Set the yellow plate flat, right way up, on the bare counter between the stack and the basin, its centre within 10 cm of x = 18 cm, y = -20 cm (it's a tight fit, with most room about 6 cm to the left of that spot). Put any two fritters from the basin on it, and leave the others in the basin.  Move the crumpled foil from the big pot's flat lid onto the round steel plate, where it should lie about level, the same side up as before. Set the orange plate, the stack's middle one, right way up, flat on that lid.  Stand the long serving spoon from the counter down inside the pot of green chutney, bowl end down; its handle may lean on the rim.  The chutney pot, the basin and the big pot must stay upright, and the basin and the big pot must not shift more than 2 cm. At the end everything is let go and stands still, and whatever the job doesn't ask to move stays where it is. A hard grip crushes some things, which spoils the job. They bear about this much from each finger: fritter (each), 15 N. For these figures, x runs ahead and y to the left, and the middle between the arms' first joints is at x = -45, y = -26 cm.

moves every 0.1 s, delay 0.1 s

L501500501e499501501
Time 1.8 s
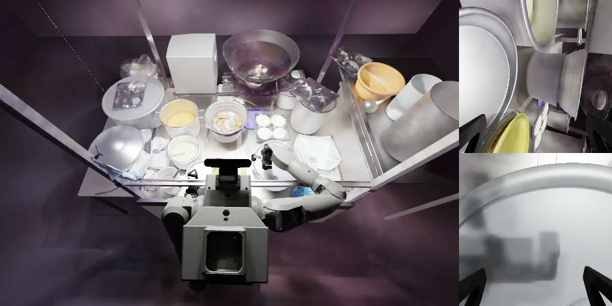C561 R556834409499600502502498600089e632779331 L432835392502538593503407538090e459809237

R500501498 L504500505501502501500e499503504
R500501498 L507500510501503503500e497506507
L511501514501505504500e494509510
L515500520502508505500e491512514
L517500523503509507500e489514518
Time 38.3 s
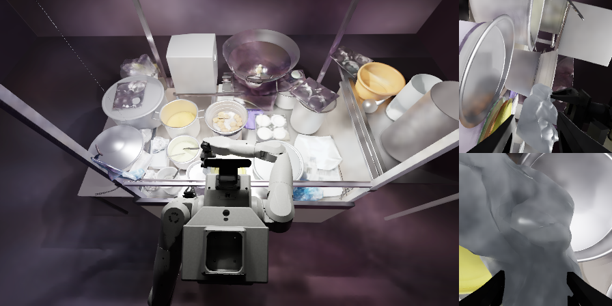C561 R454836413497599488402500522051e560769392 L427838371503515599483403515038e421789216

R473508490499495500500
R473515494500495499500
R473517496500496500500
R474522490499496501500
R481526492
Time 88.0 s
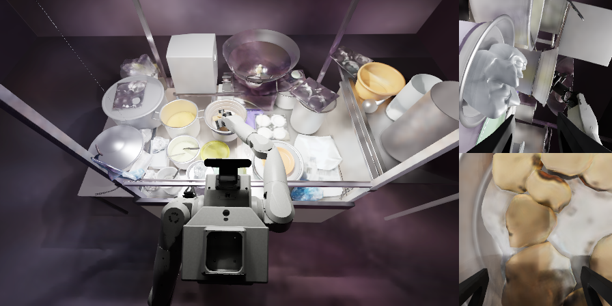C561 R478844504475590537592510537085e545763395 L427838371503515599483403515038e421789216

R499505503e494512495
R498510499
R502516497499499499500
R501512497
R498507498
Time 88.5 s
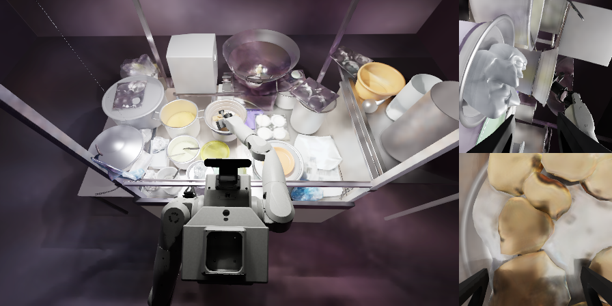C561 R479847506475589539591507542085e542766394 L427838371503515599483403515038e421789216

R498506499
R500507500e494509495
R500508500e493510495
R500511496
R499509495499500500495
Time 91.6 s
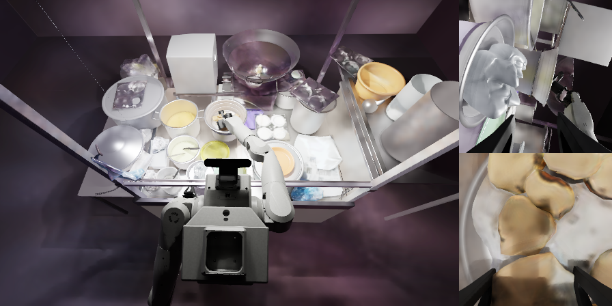C561 R478846506475589538590508542070e541767393 L427838371503515599483403515038e421789216

R494443491501497500500
R495443486502496500500
R491451475501495500500
R489458466501495499500e537480504
R488474462500495499500e531480503
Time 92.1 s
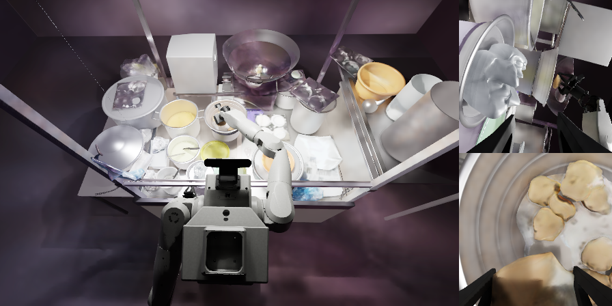C561 R474820499473588538588506547070e557760396 L427838371503515599483403515038e421789216

R490483466501496499500
R491484471501498499500
R496494480e512486502
R494500477500497500500e511484503
R493499473501497498500
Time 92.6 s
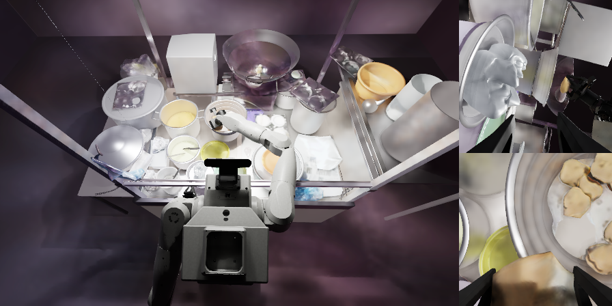C561 R468815482473589535585505552070e567755396 L427838371503515599483403515038e421789216

R489493469501497499500
R492496480
R492505478499498500500
R494512474499498499500e505499499
R492516467499497499500e505500499
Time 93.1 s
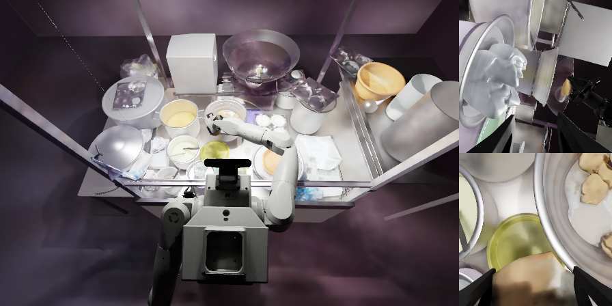C561 R464815471473590536583503555070e570753396 L427838371503515599483403515038e421789216

R494511477
R495514485500498500500
R496523486500498499500
R495531481499497499500
R495525483498497499500
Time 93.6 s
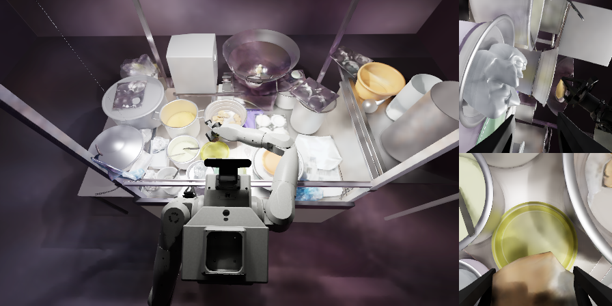C561 R462823462474590534581501558070e571755395 L427838371503515599483403515038e421789216

R495527487498497500500
R495529491499497500500
R496533493499497500500e493524493
R497523495e495521493
R499531491497498499500
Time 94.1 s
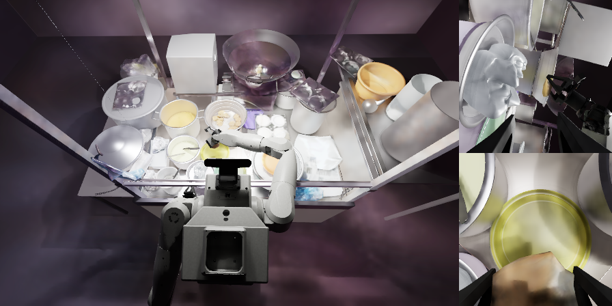C561 R460837457473591532578502562070e570762393 L427838371503515599483403515038e421789216

R499535494498497499500
R498536499499497499500
R497523499e492518493
R498524499e492521492
R499533498498498500500
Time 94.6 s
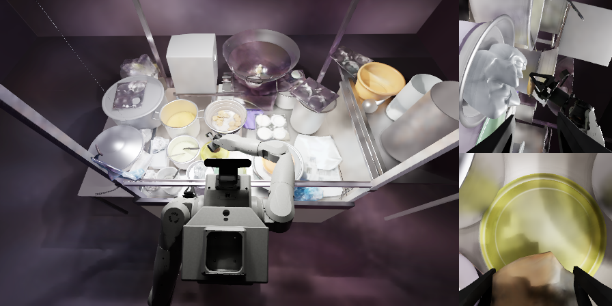C561 R461851456473592528576502565070e566770391 L427838371503515599483403515038e421789216

R501542499497497499500
R500527499
R499522503499499501500e490518492
R499527507498498501500e487520490
R504535510498498500500
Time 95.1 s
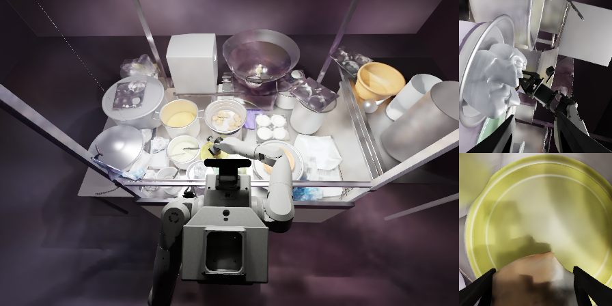C561 R461865457471593525573505568070e562776388 L427838371503515599483403515038e421789216

R504529500
R502522501498499500500
R499517506e487514492
R501516511e485515491
R501517505498500501500
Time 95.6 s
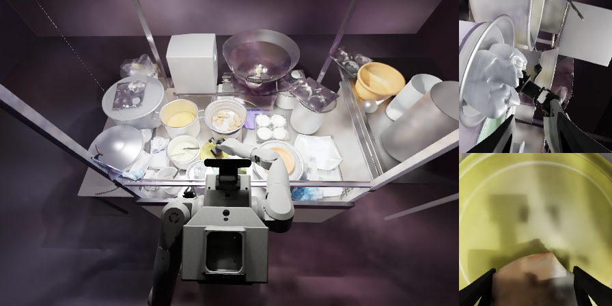C561 R464877461471593522571506570070e556782385 L427838371503515599483403515038e421789216

R501517497
R498511498
R496507500e493511493
R495507500e493512492
R497509498
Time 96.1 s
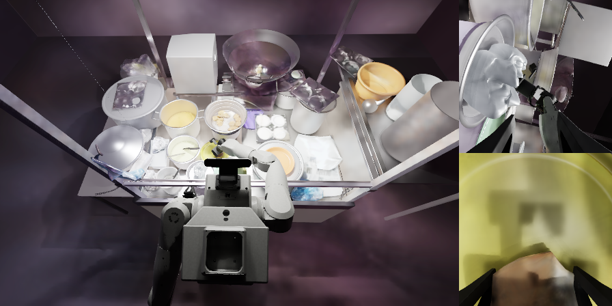C561 R465882463470593521571507570070e552786383 L427838371503515599483403515038e421789216

R499513494
R498511496
R497506499
R497502499
R497500499e498505496
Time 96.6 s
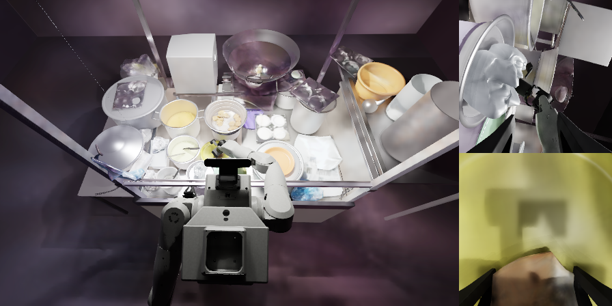C561 R465886462471594520571508570070e549788381 L427838371503515599483403515038e421789216

R498500499e499505497
R498502497
R499503497
hold
R498498501
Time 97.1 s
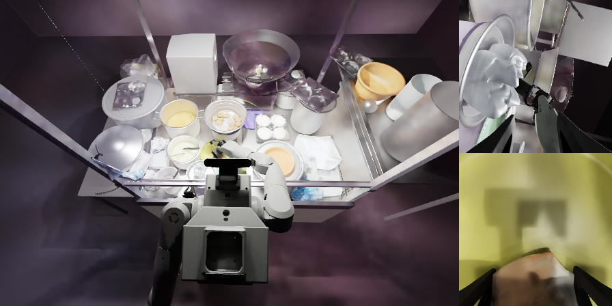C561 R465887461471594520571508570070e549789381 L427838371503515599483403515038e421789216

R498499500
hold
hold
hold
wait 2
R500500500500500500519
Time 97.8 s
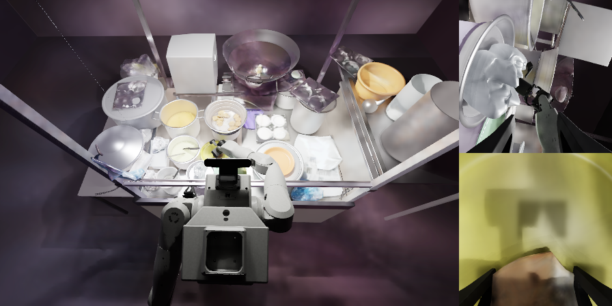C561 R464886462470593520571508570070e549789381 L427838371503515599483403515038e421789216

R500500500500500500519
R501500500500500500512
hold
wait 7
R500494500
R500488499
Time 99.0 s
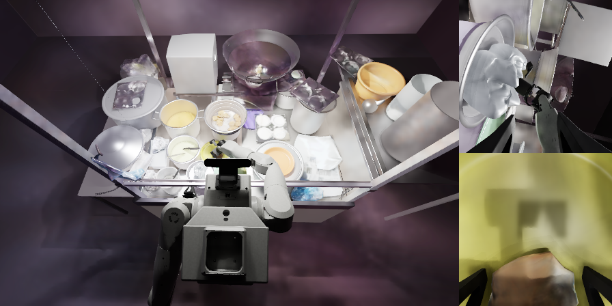C561 R464886461470593520571508570088e550789381 L427838371503515599483403515038e421789216

R500477499
R503471499
R500460491504502500500
R497454482507504500500
R495449476506504502495
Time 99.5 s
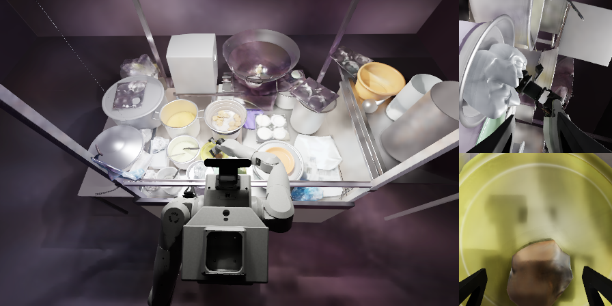C561 R463872459472593524573504569088e558787381 L427838371503515599483403515038e421789216

R498452475505504502495e533490501
R501451484506505502495e529480508
R504441500507505502495
R504429516509506503495
R506434516508506503495e518468516
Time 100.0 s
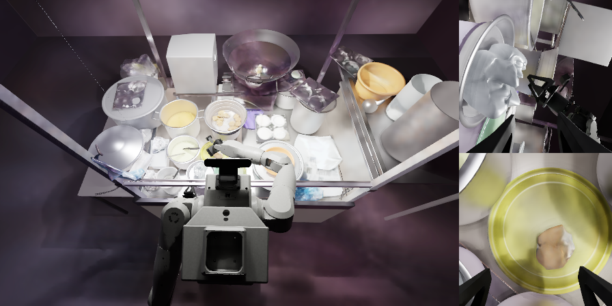C561 R461846451472589535578500562079e571783381 L427838371503515599483403515038e421789216

R507444516507506503495e516462519
R509444523507506502495e514459519
R512446543508507504495
R513455553508506504495
R514477549506505503495e501474511
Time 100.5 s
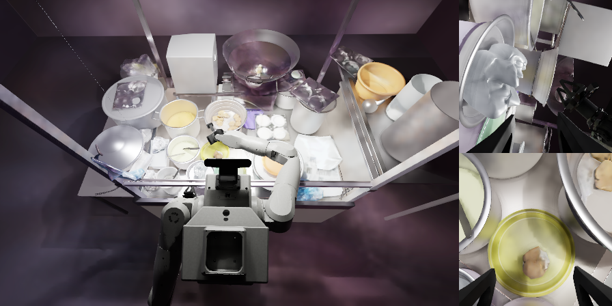C561 R464819463471583548584498554070e577769388 L427838371503515599483403515038e421789216

R513495540504504502500e499477510
R511498538503504502500
R507494528503503502500
R503497527503502502500
R501501530503502503500
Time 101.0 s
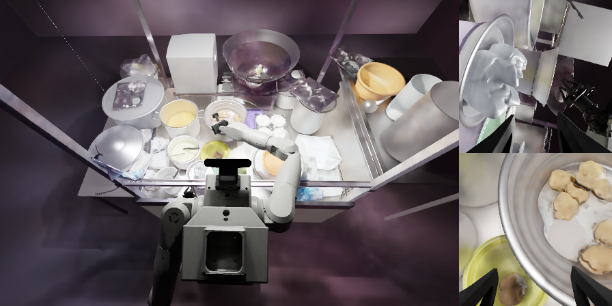C561 R471817480471579554587498549067e576762391 L427838371503515599483403515038e421789216

R506504538503503503500
R505502526502502502500
R504506525503502501500
R502511529503502502500
R502515533503503502500
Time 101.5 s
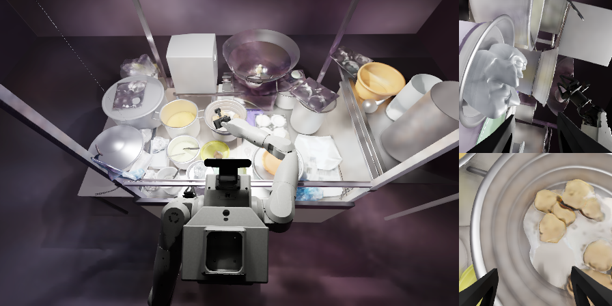C561 R473820495469575559589500546067e572762393 L427838371503515599483403515038e421789216

R502510522502502501500
R500513519502502501500
R499519521502501502500
R499522521503502501500
R499519514e480514497
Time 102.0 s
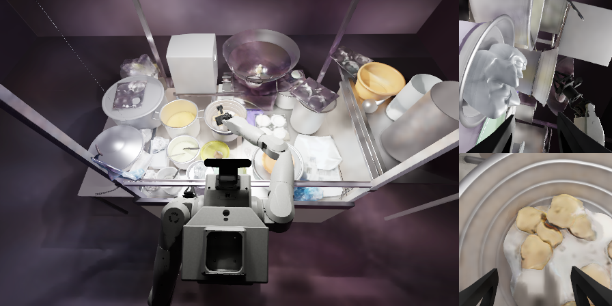C561 R476826508470571563590500543067e563764394 L427838371503515599483403515038e421789216

R497516507e484513496
R496516503
R496516501
R496511502
R496508502
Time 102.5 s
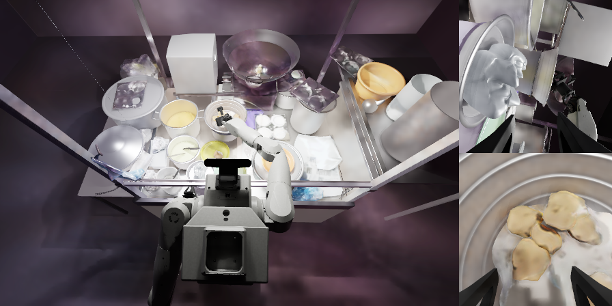C561 R475833511470571564590500543067e556768393 L427838371503515599483403515038e421789216

R497507502
R498508502
R498508501
R498507500
R497504500e496507497
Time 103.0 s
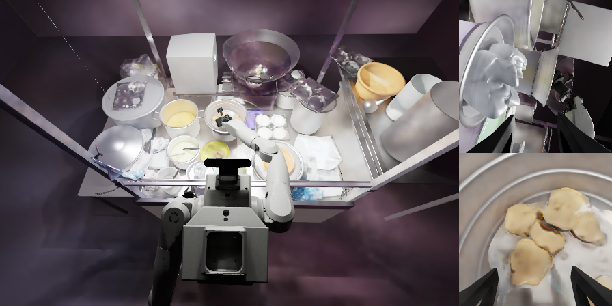C561 R475837512470571564590500543067e553769392 L427838371503515599483403515038e421789216

R498502500e497506497
R498503499
R499502499
hold
R499501499
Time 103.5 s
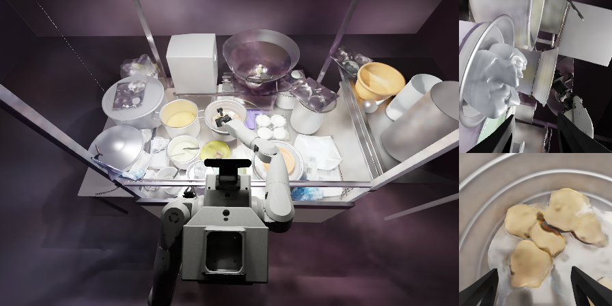C561 R475837512470570564590499543067e551771392 L427838371503515599483403515038e421789216

hold
R498505500
R497509501
R496516502499500500500
R495519502498500499500
R496513501
R495510501
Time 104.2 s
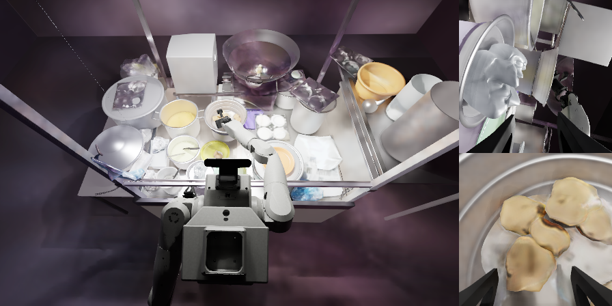C561 R474844513471572563591500542067e546772391 L427838371503515599483403515038e421789216

R498510502
R500510503
R500508501
R499506501
R499505502
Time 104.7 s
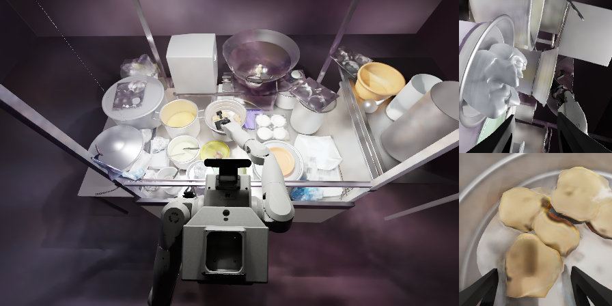C561 R473848513471573562590500543067e540773390 L427838371503515599483403515038e421789216

R499507502
R499507501
R499507501
R499504501500500500495e491504497
R501501501500500500495
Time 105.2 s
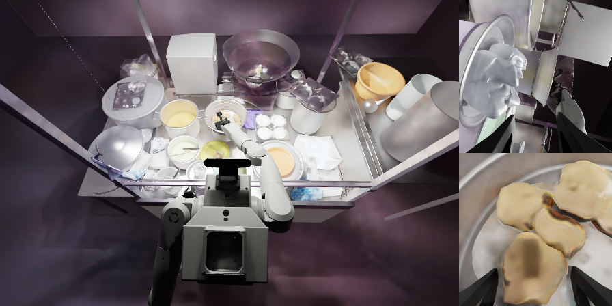C561 R472851514470572562590500543066e536774389 L427838371503515599483403515038e421789216

R500503498499500500495
R502503499500500499495
R502501500500500499495
R502501500500500500495
R502501501500501500495
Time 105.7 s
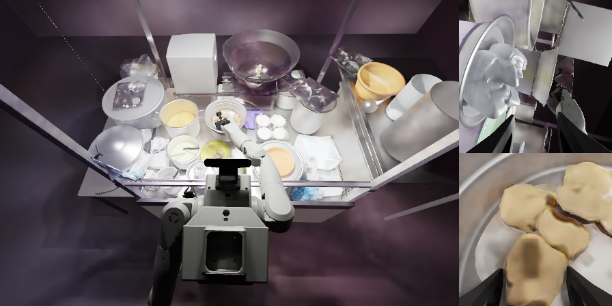C561 R472851514470572562590501543057e534775389 L427838371503515599483403515038e421789216

R501500500500500500495
R501501500500500500495
R501501500500500500495
hold
hold
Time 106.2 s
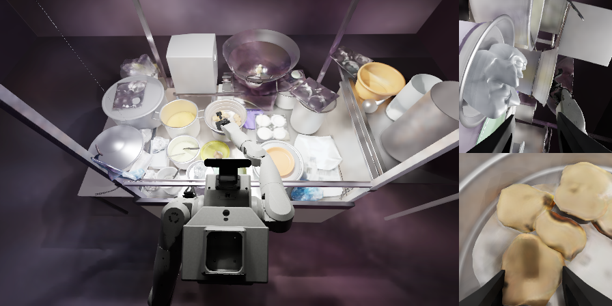C561 R472851514470572563590500543050e534775389 L427838371503515599483403515038e421789216

hold
hold
R499500499500500500495
R500500500500500500507
hold
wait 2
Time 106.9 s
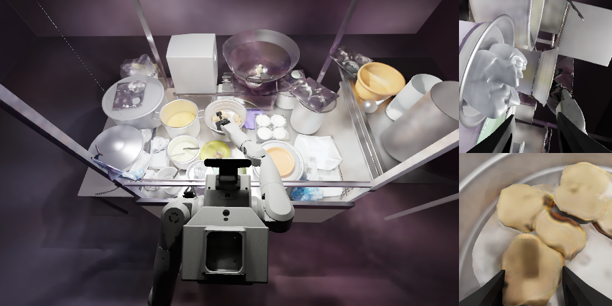C561 R472851514470572563590500543050e535775389 L427838371503515599483403515038e421789216

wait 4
R501495499
R501490498
R503481497
R505474498
R502458495498498499500
R500442495498497498500
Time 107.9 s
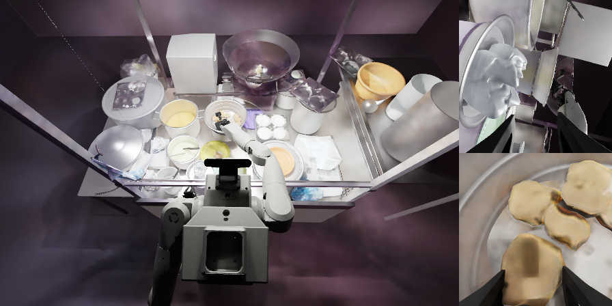C561 R472847510470574560590500544050e544774390 L427838371503515599483403515038e421789216

R491432488498496499500
R485433482499496499500
R480447470498495498500
R478455464498495497500
R479472464498496497500
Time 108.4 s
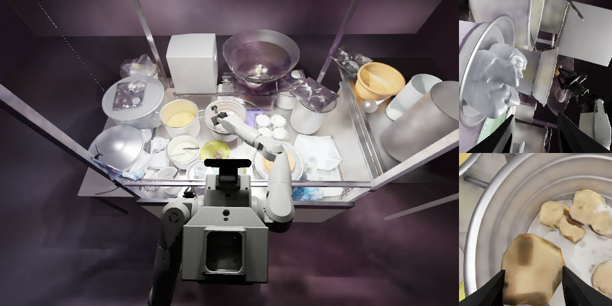C561 R465821499469579554587500550050e558766393 L427838371503515599483403515038e421789216

R480481468499496498500
R483487471499497498500e507485505
R491492481e507480507
R491491484500498498500
R487486484501499499500
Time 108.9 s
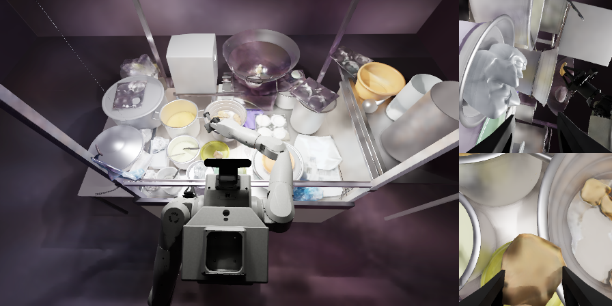C561 R456819482469583546583499556050e561764394 L427838371503515599483403515038e421789216

R483494474500497498500
R485499479e499486505
R487511481499498499500e497487505
R489514484499497498500
R486511485500497499500
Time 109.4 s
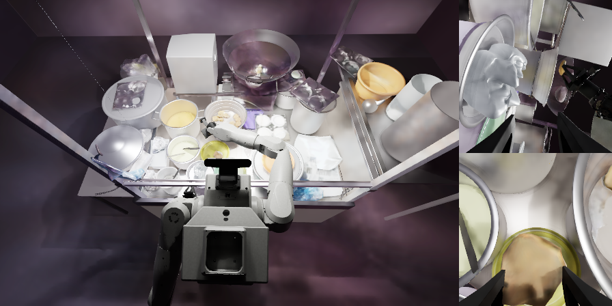C561 R451822471471585543581498559050e560762395 L427838371503515599483403515038e421789216

R489508488
R492518490499498499500
R495528492499498498500
R497534494499498498500
R496523495
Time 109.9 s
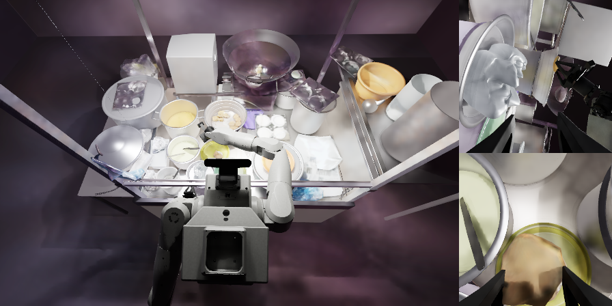C561 R447832466471587540578497562050e557764394 L427838371503515599483403515038e421789216

R497522498499498499500
R498525502499498499500
R500529505499498498500
R499520503
R499523501499499499500e490517492
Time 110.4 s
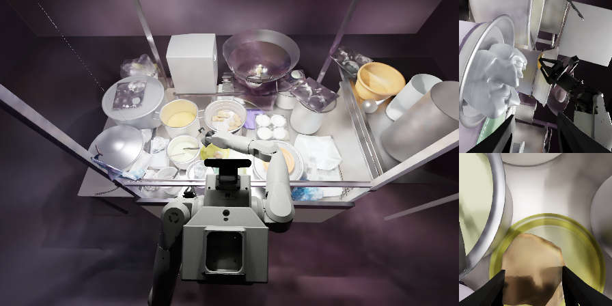C561 R447847465472589536576497565050e553769392 L427838371503515599483403515038e421789216

R499527503499498499500e488519490
R502536504498498499500
R502527501
R502522506499499499500
R501523511499499499500e482513491
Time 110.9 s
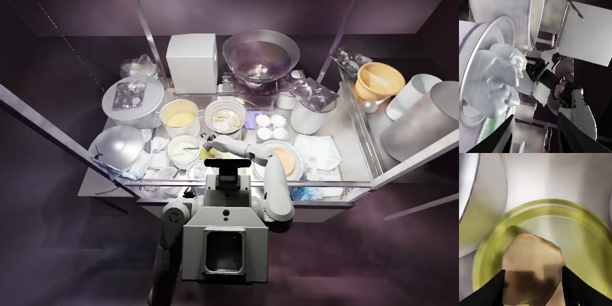C561 R449863464472591531573499568050e547776389 L427838371503515599483403515038e421789216

R502527514500498499500e476516489
R501522506
R502525501498499499500
R501521507
R500515512500499499500e477510490
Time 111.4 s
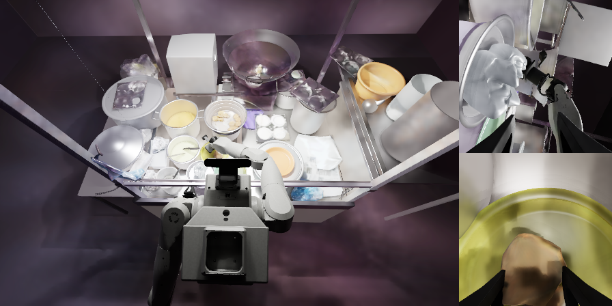C561 R451877467473592527571500571050e539782385 L427838371503515599483403515038e421789216

R498510510e479511489
R498509505
R498510500
R498508501
R498504504
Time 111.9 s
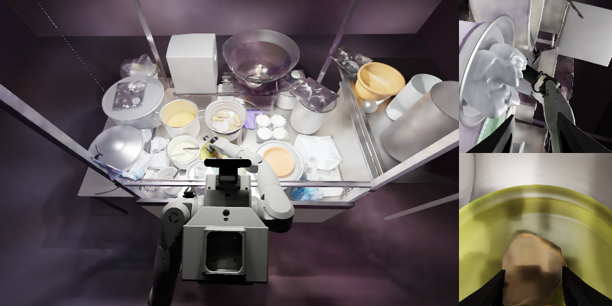C561 R452883470473593526570500571050e531785382 L427838371503515599483403515038e421789216

R497503504
R496502504e490506493
R497503503e489507492
R497506499
R498504498
